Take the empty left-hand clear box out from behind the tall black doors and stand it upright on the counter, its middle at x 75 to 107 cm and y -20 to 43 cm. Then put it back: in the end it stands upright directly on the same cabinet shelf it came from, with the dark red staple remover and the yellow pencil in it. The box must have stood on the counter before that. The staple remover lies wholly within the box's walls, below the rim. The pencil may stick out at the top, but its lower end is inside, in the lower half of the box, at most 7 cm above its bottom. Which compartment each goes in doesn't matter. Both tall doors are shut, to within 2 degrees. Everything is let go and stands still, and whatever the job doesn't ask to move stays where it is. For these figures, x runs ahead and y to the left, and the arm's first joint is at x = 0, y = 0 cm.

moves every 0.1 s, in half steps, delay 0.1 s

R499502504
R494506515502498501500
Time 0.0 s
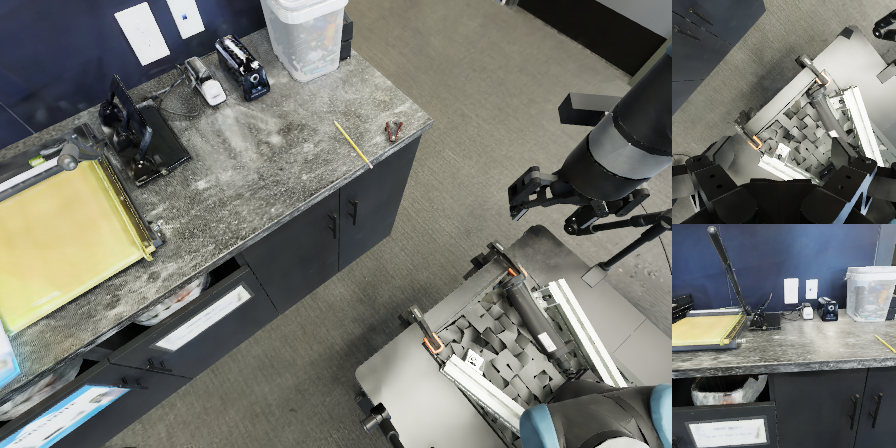C563 R579617313501600501599499487085

R487512532504496501500
R478520551504494501500
R472528566507490500500
R465538581507488500500
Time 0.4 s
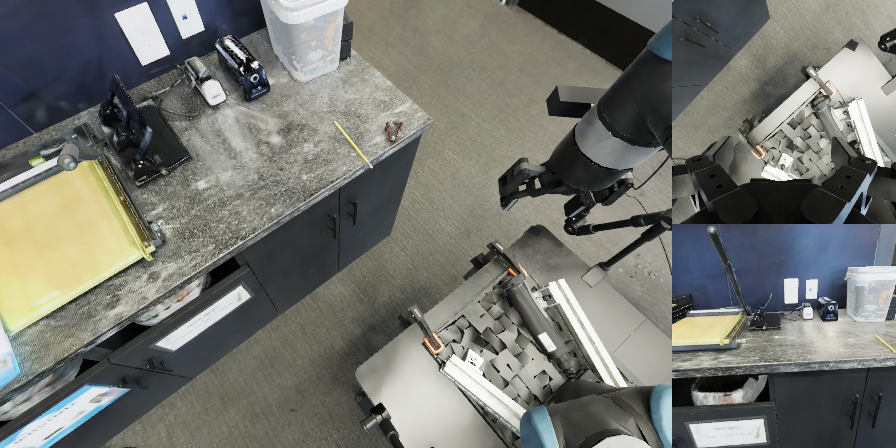C563 R577619319500600504599500489085

R456546589512486501500
R448556598512486501500
R440564602513484502500
R432576606513484502500
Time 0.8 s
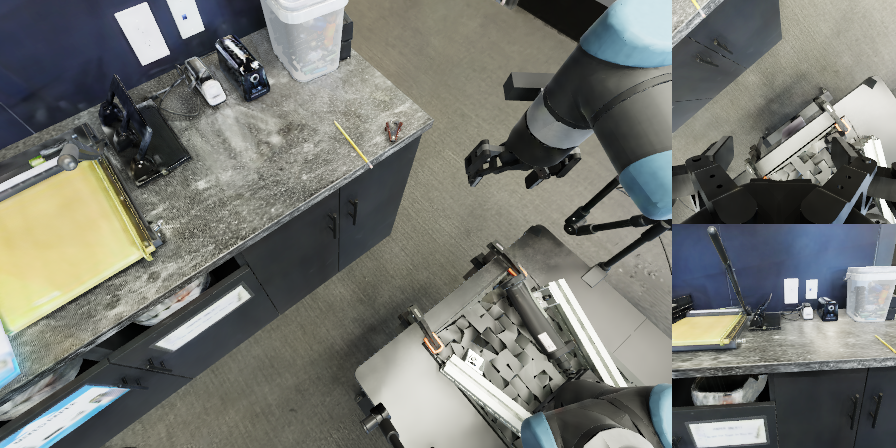C563 R569627336499599511600501498085

R426586604513482502500
R418594601516480502500
R413604595516480502500
R409612587518480503500
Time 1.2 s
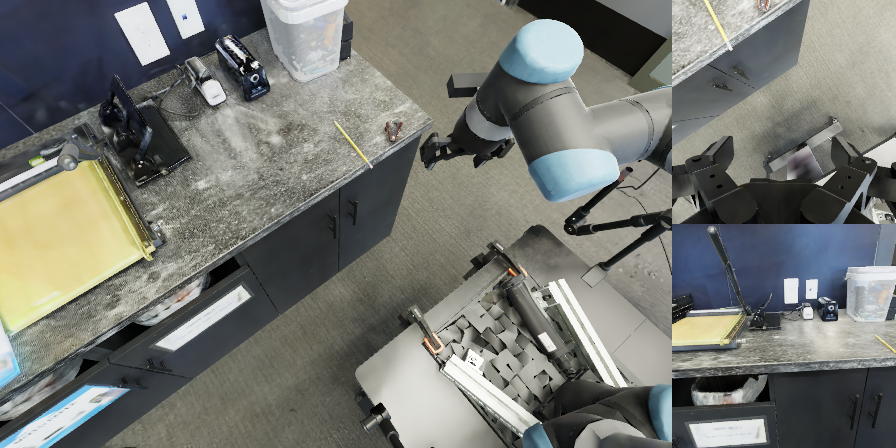C563 R555642355496598521600502509085

R407620576515480503500
R406624563518478503500
R407628552518480503500
R410632537518480503500
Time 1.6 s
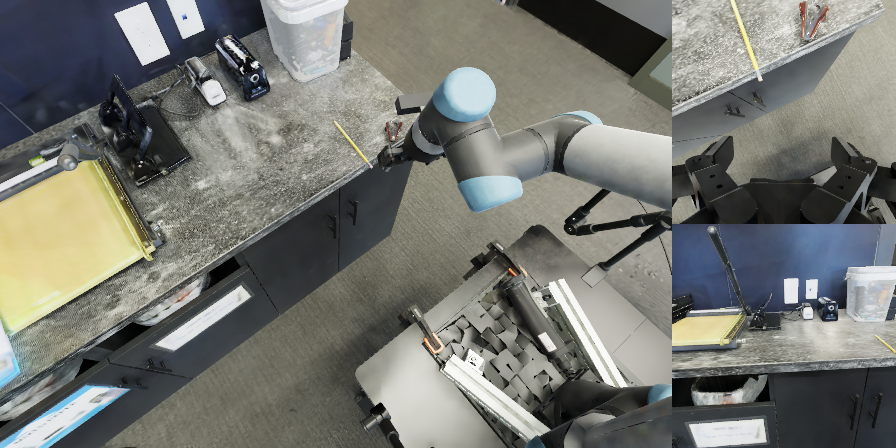C563 R538663369490595531597503522085

R414632525515480503500
R419630511515480503500
R424626500515482503500
R432622489515484503500
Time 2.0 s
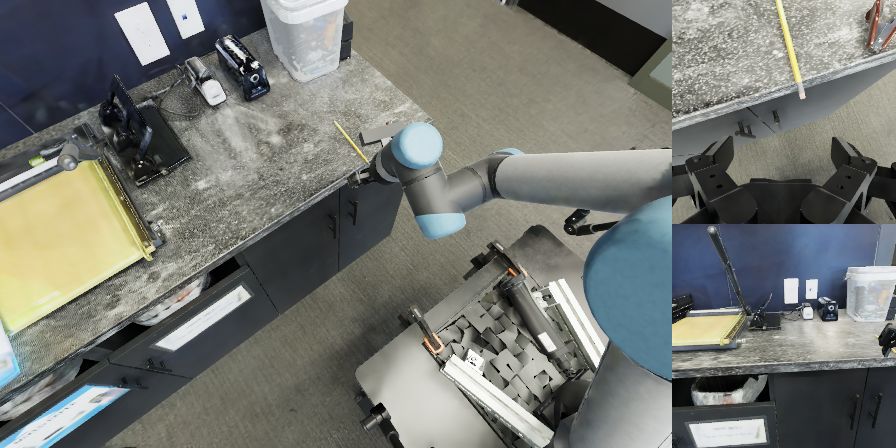C563 R522686374484590539594502534085

R440614482512484504500
R450604477512484504500
R457594474510486503500
R465584470510488503500
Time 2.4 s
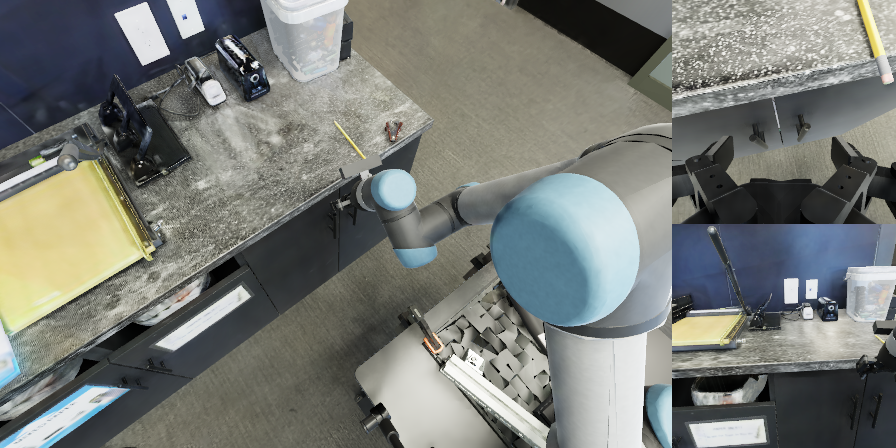C563 R512705372477586545590501543085

R472572470507490500500
R480558473506492502500
R486544478504494501500
R492530484
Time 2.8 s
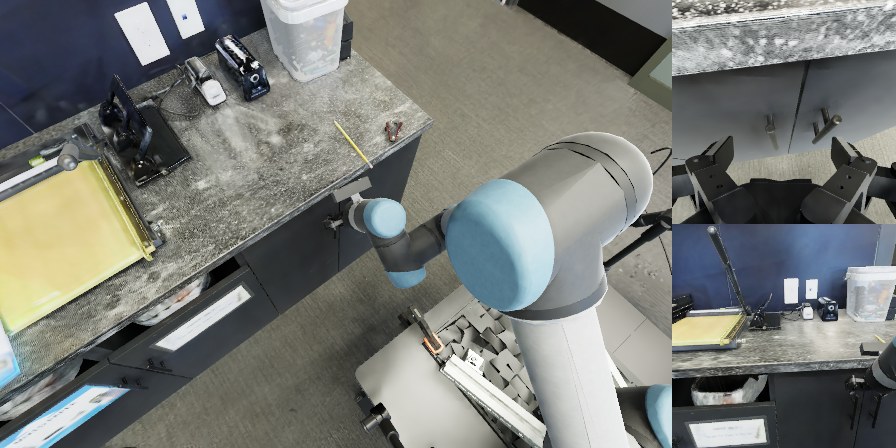C563 R507716368473583549588500548085

R497518490
R500510493
R501506496
R501506496
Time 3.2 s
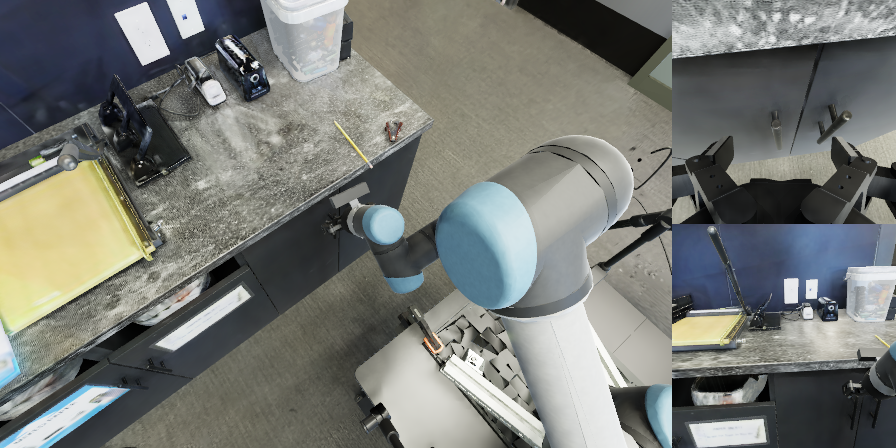C563 R506719366472583549587500549085

R502506497
R503506495
R502504497
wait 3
R494510505500500500461
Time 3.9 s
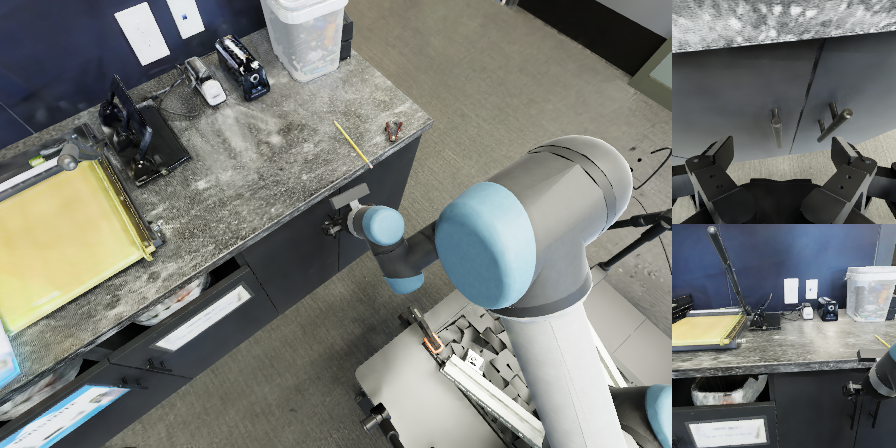C563 R506719366472583549587500549085

R486518510500500500461
R481524513500500500462
R484520513500500500477
R488520514500500500479
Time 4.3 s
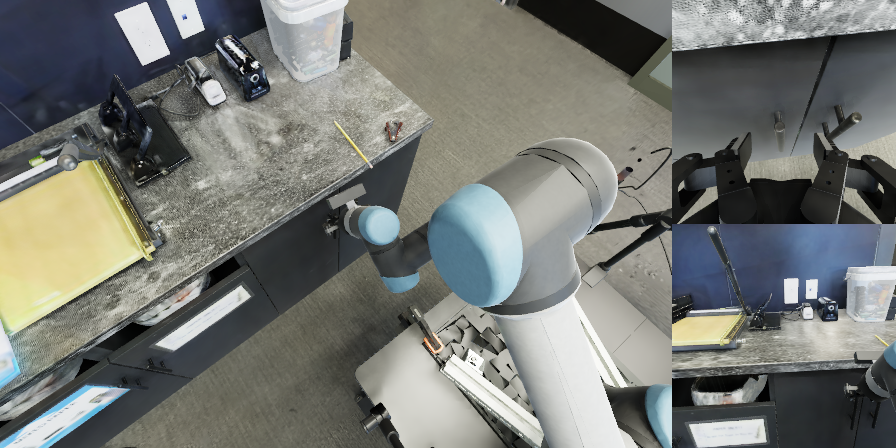C563 R504722368472583549587500549050

R487522515500500500488
R490518510500500500489
R492518511500500500494
R495518511500500500494
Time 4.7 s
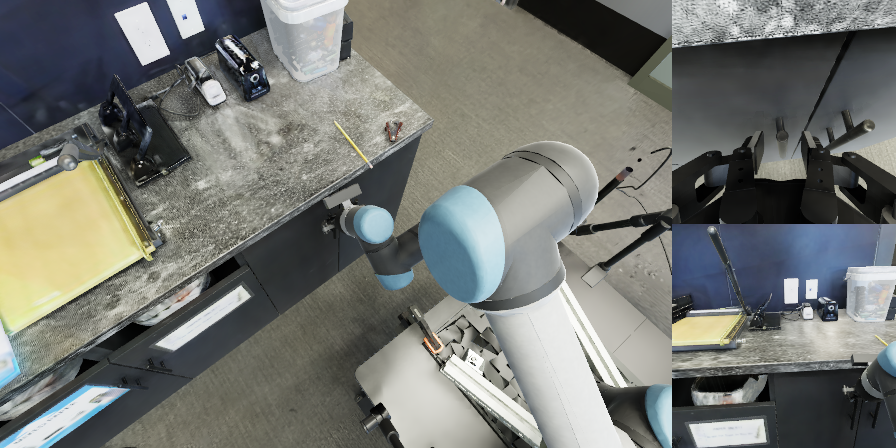C563 R502726370472583549587500549034

R495516511500500500490
R497508508500500500495
R499502504500500500492
R499502504
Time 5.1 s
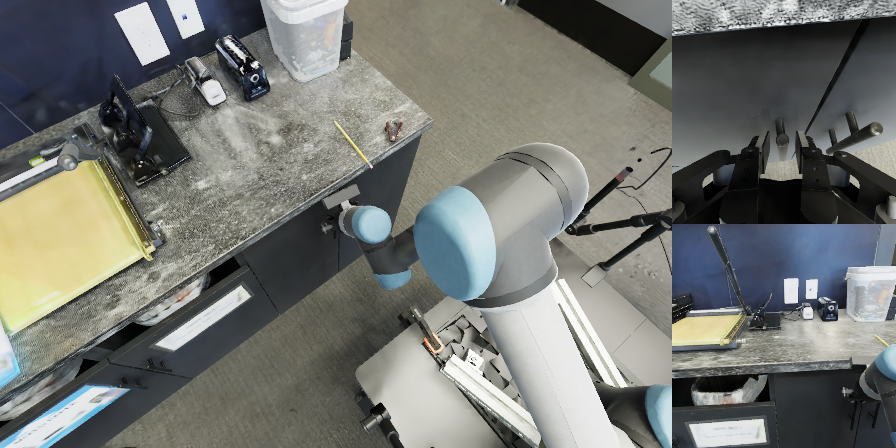C563 R501728371472583549587500550024

R500502503500500500493
hold
R499500504500500500494
R499502504
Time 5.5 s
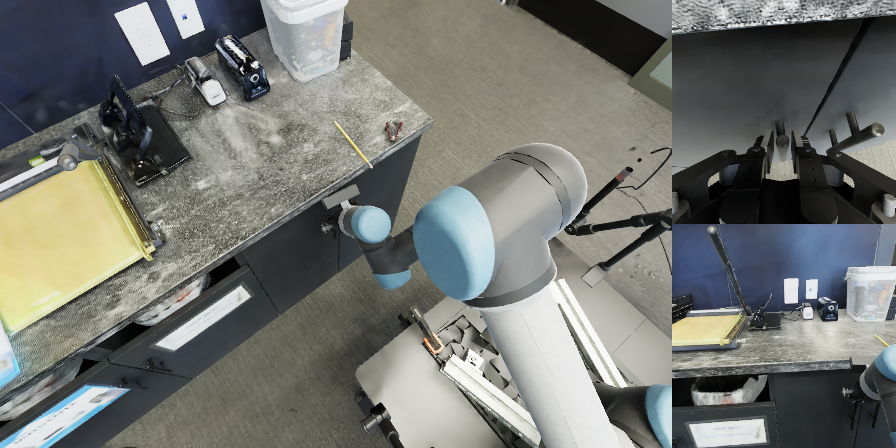C563 R501729371473583549587500550017

R500502503500500500494
R500502500
R499500502500500500494
R502500501
